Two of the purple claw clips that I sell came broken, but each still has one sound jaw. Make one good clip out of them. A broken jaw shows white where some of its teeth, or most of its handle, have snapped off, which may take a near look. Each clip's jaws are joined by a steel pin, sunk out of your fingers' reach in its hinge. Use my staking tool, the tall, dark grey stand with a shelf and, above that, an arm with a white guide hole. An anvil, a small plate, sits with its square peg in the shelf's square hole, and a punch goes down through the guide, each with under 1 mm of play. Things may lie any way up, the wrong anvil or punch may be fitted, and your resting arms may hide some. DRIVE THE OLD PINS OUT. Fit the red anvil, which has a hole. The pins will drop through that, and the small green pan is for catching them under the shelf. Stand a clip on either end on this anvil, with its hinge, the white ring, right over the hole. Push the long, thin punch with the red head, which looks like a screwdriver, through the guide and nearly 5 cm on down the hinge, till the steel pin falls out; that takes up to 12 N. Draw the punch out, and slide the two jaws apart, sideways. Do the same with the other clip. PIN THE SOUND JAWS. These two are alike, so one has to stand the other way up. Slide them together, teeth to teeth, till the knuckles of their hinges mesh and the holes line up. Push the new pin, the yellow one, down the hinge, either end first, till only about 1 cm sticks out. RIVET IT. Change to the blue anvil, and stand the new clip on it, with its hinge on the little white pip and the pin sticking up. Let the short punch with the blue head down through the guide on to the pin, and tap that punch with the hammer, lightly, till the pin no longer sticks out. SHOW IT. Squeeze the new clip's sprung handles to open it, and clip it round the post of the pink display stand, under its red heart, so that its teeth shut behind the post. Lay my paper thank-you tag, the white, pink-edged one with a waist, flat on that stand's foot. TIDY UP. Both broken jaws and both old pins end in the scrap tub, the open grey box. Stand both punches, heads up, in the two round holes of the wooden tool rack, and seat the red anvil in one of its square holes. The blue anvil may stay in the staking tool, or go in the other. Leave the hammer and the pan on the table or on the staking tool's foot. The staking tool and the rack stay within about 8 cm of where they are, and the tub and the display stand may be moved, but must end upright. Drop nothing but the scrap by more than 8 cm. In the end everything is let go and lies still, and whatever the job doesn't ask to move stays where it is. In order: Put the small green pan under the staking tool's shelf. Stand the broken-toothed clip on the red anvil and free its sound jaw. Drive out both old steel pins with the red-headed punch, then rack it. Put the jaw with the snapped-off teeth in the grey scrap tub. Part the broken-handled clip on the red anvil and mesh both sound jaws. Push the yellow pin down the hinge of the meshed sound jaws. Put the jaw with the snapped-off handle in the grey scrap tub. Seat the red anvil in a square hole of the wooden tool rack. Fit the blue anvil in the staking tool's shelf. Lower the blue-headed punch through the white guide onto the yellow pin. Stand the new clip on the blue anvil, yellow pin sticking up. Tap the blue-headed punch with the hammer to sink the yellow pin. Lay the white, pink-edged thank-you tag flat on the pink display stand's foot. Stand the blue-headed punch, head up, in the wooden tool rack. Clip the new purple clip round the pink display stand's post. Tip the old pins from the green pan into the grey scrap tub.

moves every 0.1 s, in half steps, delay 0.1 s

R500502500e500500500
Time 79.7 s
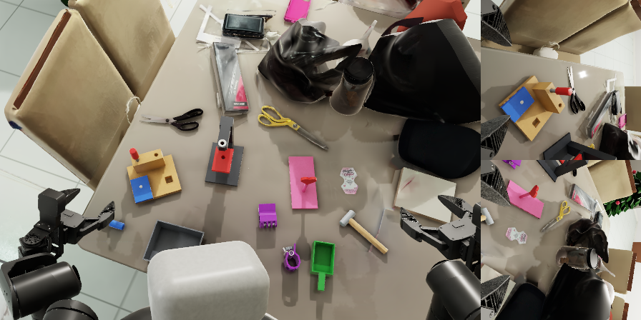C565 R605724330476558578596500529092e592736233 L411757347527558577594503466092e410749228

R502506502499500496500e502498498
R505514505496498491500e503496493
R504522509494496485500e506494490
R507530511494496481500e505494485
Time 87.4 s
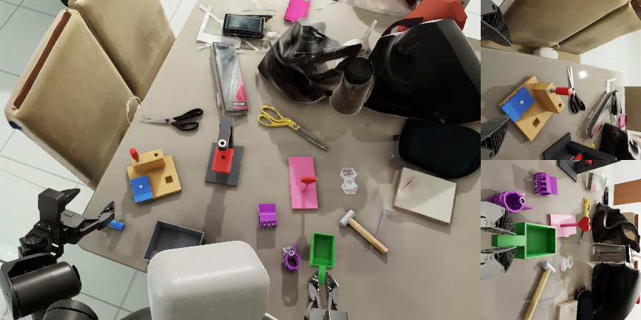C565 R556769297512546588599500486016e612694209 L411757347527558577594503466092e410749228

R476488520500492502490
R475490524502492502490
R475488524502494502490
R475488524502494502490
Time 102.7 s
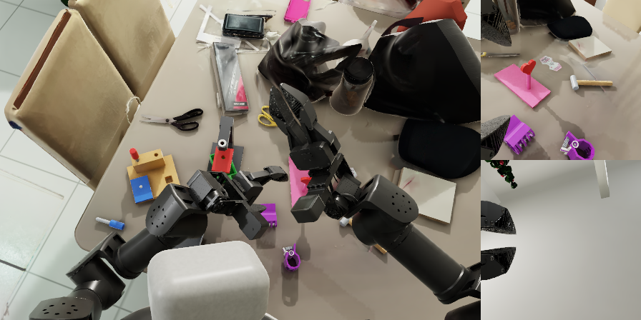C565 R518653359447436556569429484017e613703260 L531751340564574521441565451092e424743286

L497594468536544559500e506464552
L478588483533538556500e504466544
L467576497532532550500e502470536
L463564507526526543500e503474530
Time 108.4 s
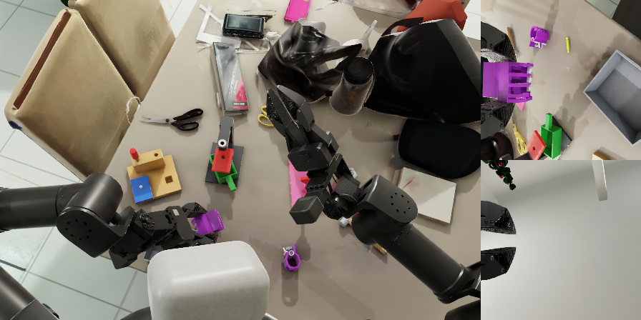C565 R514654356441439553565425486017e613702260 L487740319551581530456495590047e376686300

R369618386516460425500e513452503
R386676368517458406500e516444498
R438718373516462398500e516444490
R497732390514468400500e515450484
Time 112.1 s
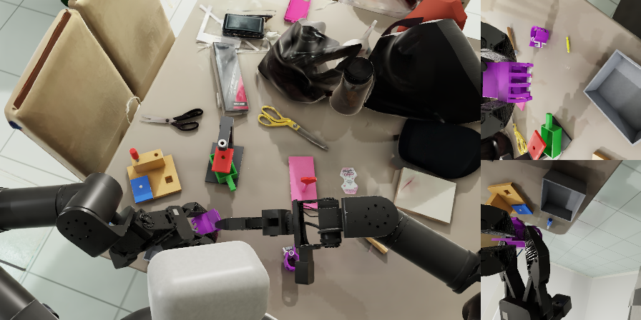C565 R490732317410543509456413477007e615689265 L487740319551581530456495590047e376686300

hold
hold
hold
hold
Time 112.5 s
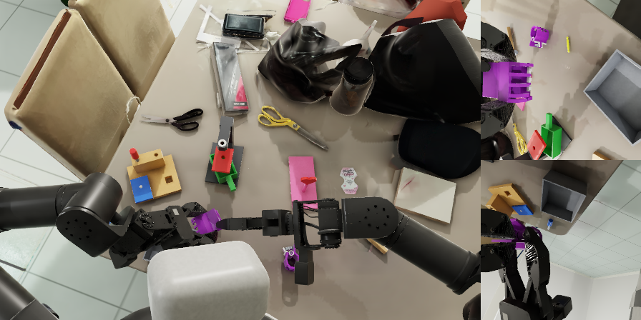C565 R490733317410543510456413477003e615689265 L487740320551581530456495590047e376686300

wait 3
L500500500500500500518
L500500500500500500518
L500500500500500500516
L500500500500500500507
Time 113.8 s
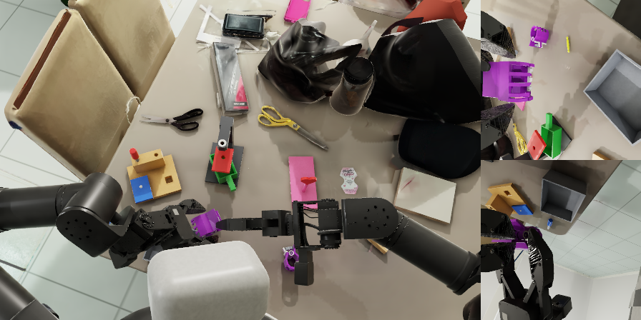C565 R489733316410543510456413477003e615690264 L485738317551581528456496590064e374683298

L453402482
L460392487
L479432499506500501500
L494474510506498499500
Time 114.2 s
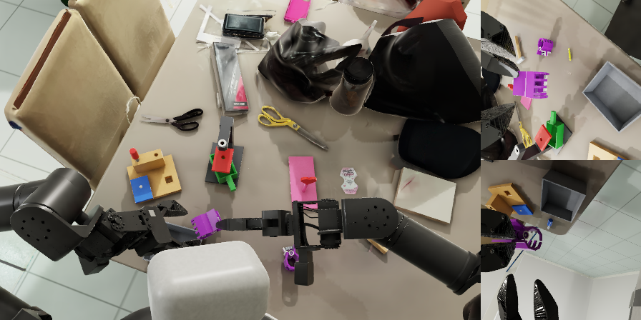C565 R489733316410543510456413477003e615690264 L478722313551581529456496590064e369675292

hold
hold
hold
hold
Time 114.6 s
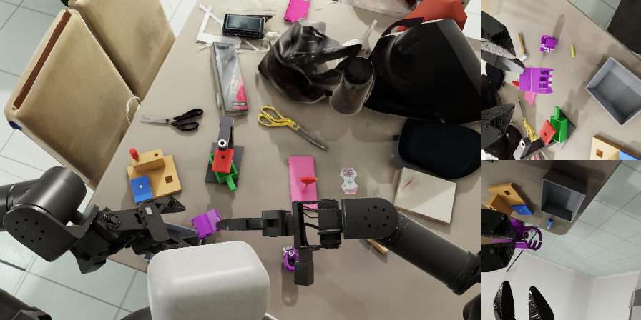C565 R489733316410543510456413477003e615689264 L477720314551581530456494590064e369674292

R508500500
R516500498
R518500500
R516500500
R515500501
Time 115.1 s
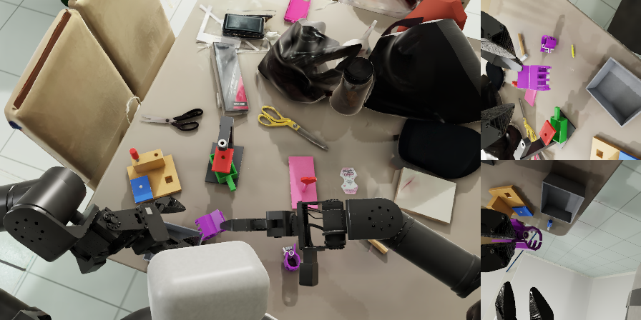C565 R492733316410543509456413477003e616689262 L477720314551581530456495590064e369674291

R512500499
R512500499
R510500500
R510500500
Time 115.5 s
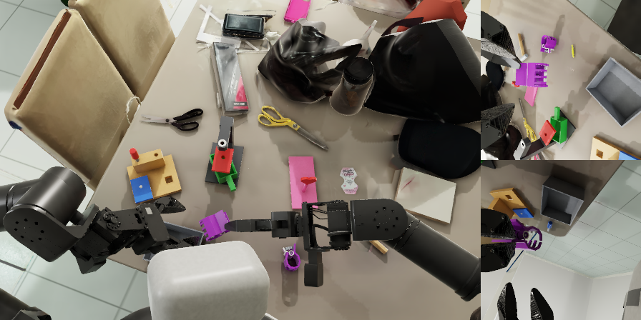C565 R495733316410543509456413477003e616688261 L477720314551581530456495590064e369674291

R508498500
R508498500
R508498500
R508500500
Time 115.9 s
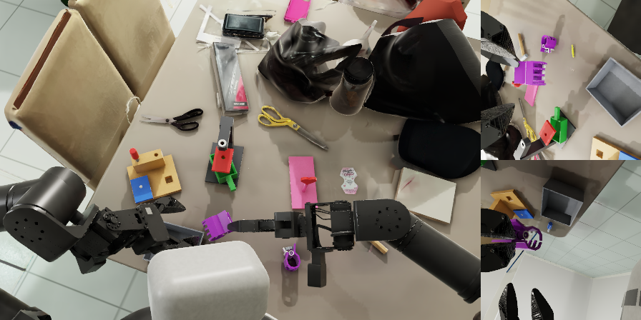C565 R496733316410543509456413478003e617687259 L477720314551581530456495590064e369674291

R506500501
R506498501
R508498500
R509498502
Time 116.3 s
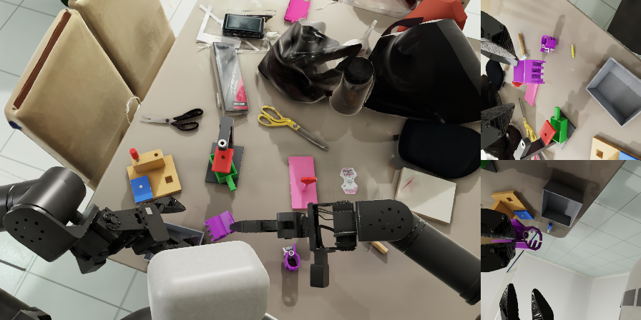C565 R498733315410543509456413478003e617687258 L477720314551581530456495590064e369674291

R506500501
R506500501
R508498498
R504498501
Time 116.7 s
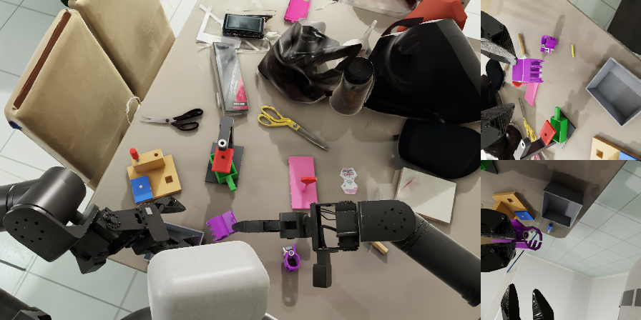C565 R499733315410543510456413478003e617686258 L477720314551581530456495590064e369674291

hold
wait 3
R498498511500502500497e497502507
R498494544498510500497e495508515
R498486589496524501497e490516527
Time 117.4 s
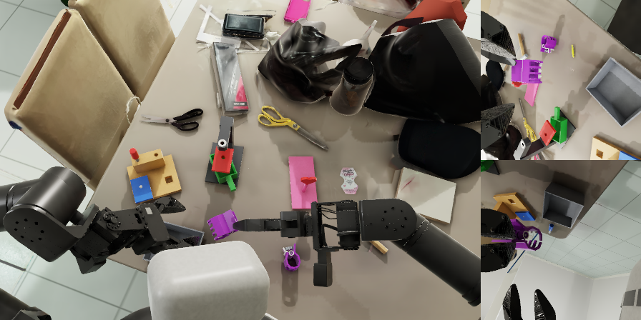C565 R499732319411543512455413479004e616687260 L477720314551581530456495590064e369674291

R500482627493534504497e485526534
R506482652485542507497e479534544
R518486670477552509497e474544547
R531496671468556511497e468552546
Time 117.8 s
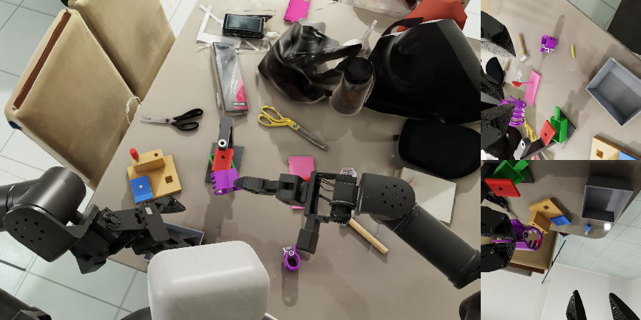C565 R501728351417543536456410503004e612694268 L477720314551581530456495590064e369674291

R542512659454556515497e462558548
R551534640441554520497e455564543
R551556607432550526497e451568536
R542576568423544530497e449570528
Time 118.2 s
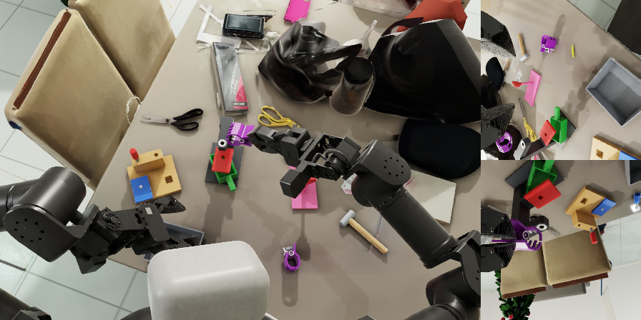C565 R511735380428551547479419554003e603706276 L477720314551581530456495590064e369674291

R527586527417534533497e445568521
R509582494419524539497e446564514
R493572471422516543497e448558508
R484558458429508541497e454550504
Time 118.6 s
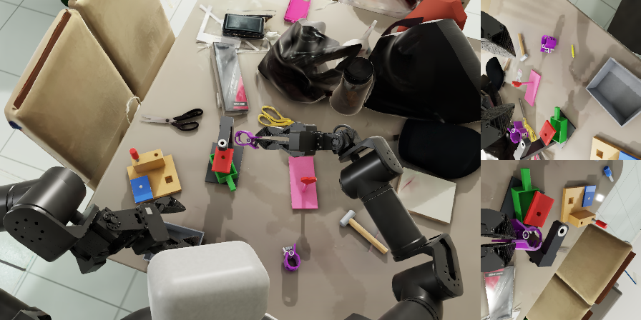C565 R514749381423555531506457590003e594717280 L477720314551581530456495590064e369674291

R478538458443504536497e459542501
R482522465457502528497e470532497
R488510476476500520497e483518496
R496506491492500508497e495508497
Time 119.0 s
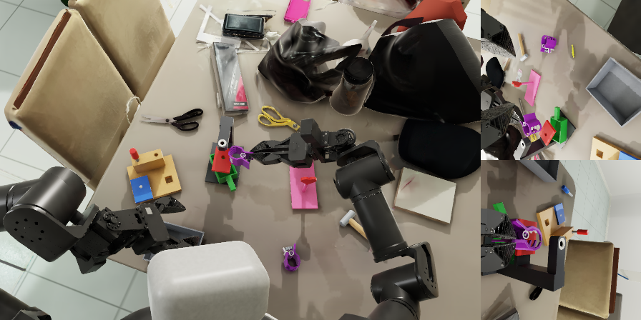C565 R510756374411544514514496599003e587725280 L477720314551581530456495590064e369674291

R499502496
hold
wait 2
R488500503
R477502507
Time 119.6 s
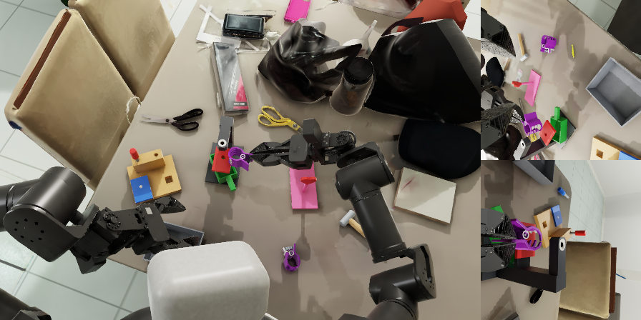C565 R510757373410543513514499599004e586726281 L477720314551581530456495590064e369674291

R474504510
R476504512
R480502511
R485502507
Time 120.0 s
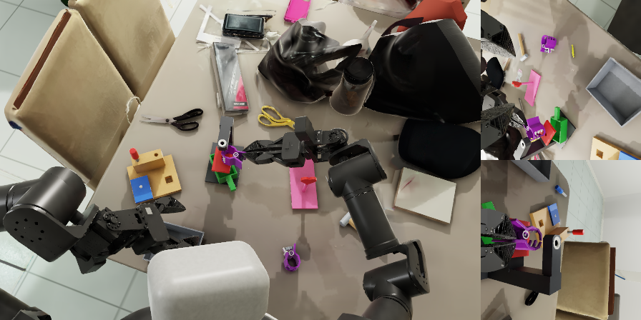C565 R504757375410542513514499599004e583726283 L477720314551581530456495590064e369674291

R487502507
R485502507
R485502507
R487504507
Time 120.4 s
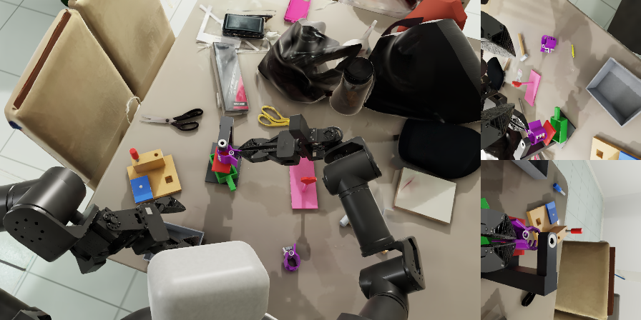C565 R502757376410542513514499599004e581726284 L477720314551581530456495590064e369674291

R489504507
R489502507
R491502506
R491502506
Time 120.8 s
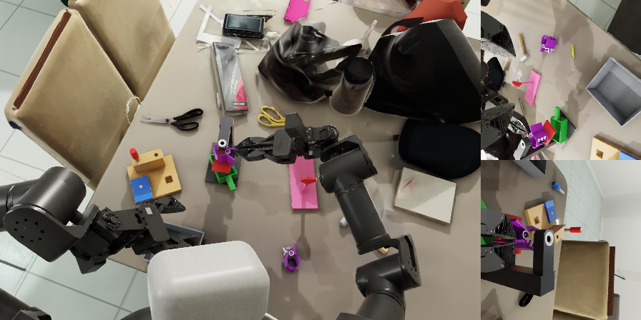C565 R499757377410542513514499599004e579726286 L477720314551581530456495590064e369674291

R493502504
R493502504
R493502504
R493502504
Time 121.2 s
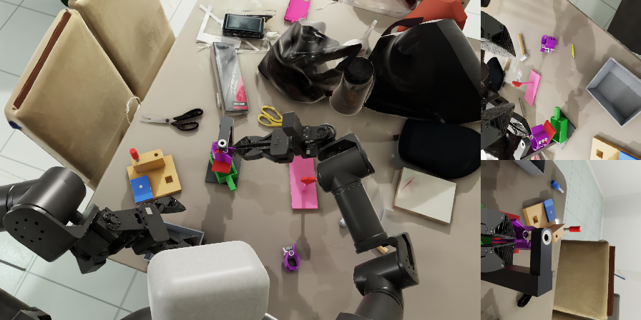C565 R498757378410542513514499599004e579726286 L477720314551581530456495590064e369674291

R495502503
R497504503498500498497
R495504503
R495504503499500496497
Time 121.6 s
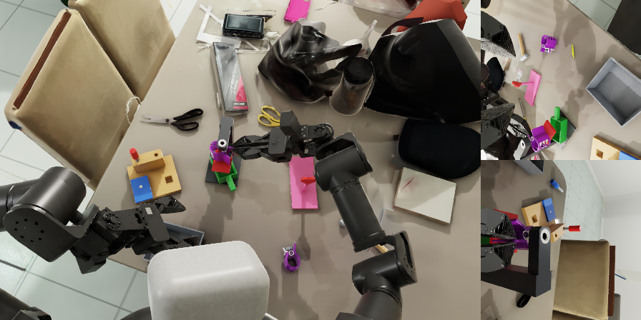C565 R497757379410543513514500599004e578726287 L477720314551581530456495590064e369674291

R495504503
R497504503
R498504500
R500508500
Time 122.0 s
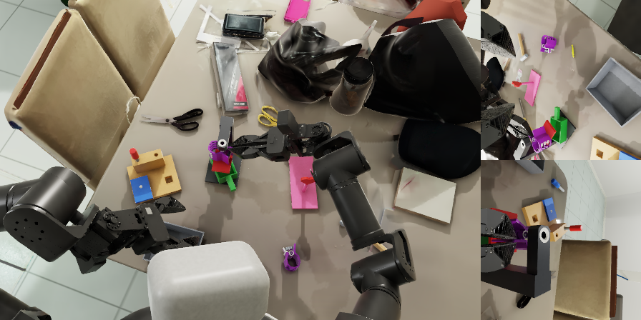C565 R496758379411544513514500599004e577726288 L477720314551581530456495590064e369674291

R500508500
R500508500
R500506500
R500504500
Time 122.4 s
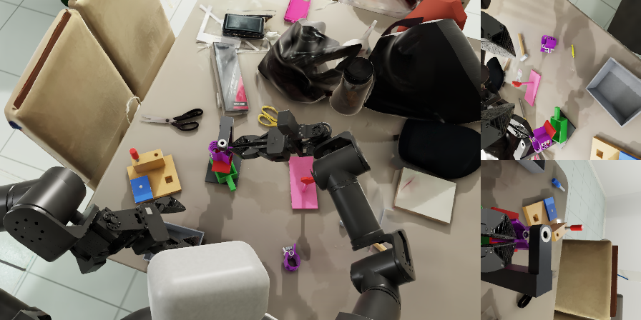C565 R496758379411544513514500599004e577726288 L477720314551581530456495590064e369674291

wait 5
R500498498500508498497
R502494498500516498497
R503494493500524500497
R502494491500528502497
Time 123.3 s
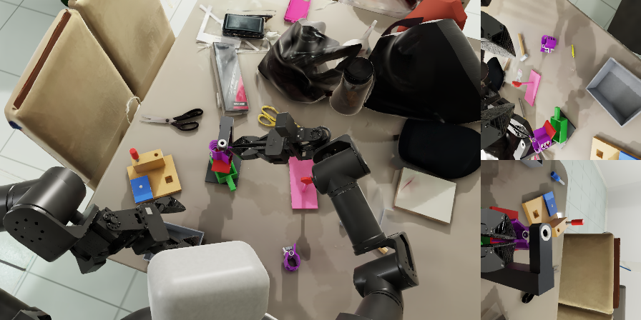C565 R497759380413545521523500597004e579728284 L477720314551581530456495590064e369674291

R499496486500528502497
R497496488500530502497
R498494490500516500497
R498494490500516500497
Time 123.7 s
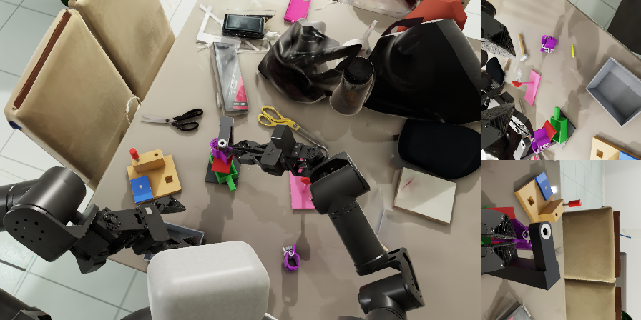C565 R497759378419545538542500591004e582733275 L477720314551581530456495590064e369674291

R501496496502526500497
R495496489500516502497
R496496491500516502497
R499496496500526502497
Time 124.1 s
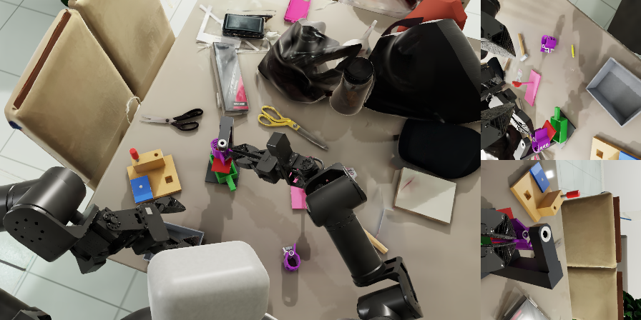C565 R497759378426545550555499583004e581737270 L477720314551581530456495590064e369674291

R493496489500516502497
R494494491500516502497
R501496496500526500497
R494496491500518502497
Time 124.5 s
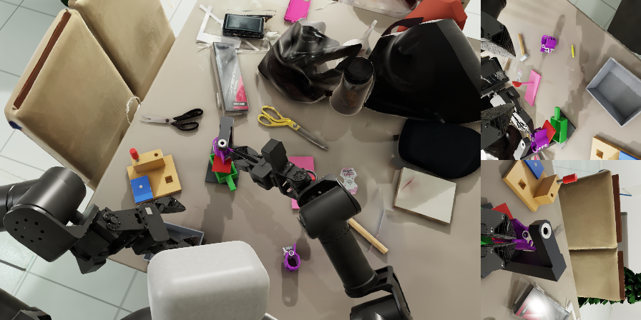C565 R497759377435545561568499573003e577741265 L477720314551581530456495590064e369674291

R494498493
R502502500
R502502502
hold
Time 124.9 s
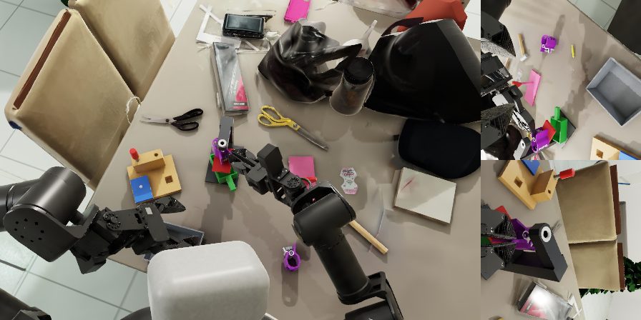C565 R496759376438545565572500569004e575743263 L477720314551581530456495590064e369674291

hold
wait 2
L504498501498498498500e503502503
L513490505490492492500e503506503
L527476510479484482500e500514502
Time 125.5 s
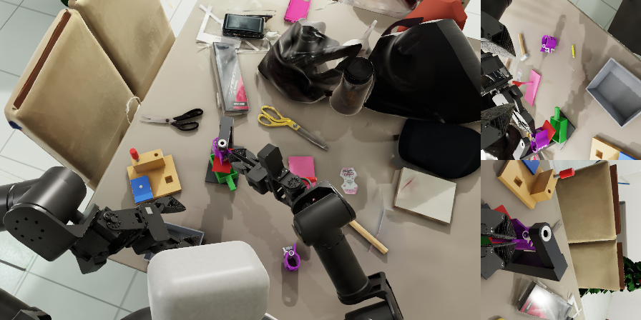C565 R496759377438544565572499569004e575743262 L479719314552580529454499589064e369675292

L536464523471474472500e500522500
L540456538461464466500e500528500
L536450557452456462500e500534498
L525448582446446459500e499538496
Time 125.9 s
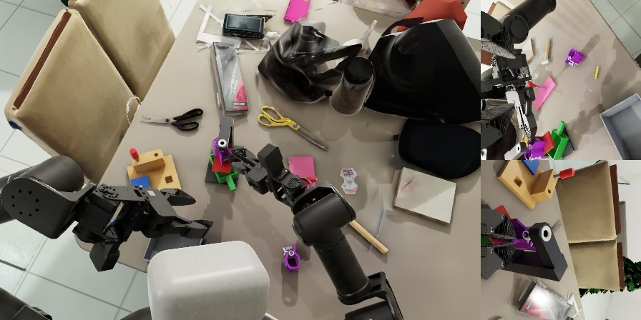C565 R496759376438544565572499569004e575743262 L486712319563574522440529574064e369679291

L506454607439440459500e498542492
L482470629435434459500e498544490
L458492647429428461500e496546484
L430520651424426462500e496544481
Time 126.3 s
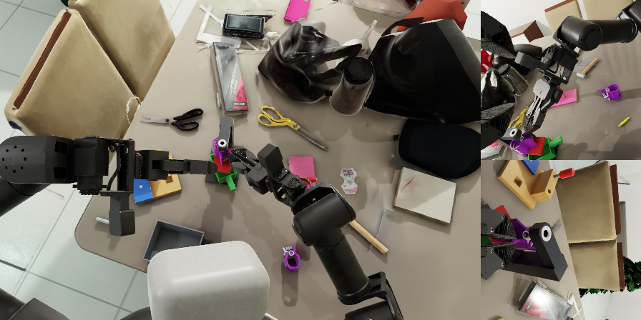C565 R496759376438544565572499569004e575743262 L486703343574563522433572519064e368688290

L402552647421424467500e495544477
L379584634417424470500e494542475
L367608608418428472500e494540473
L360628579420432475500e493536471
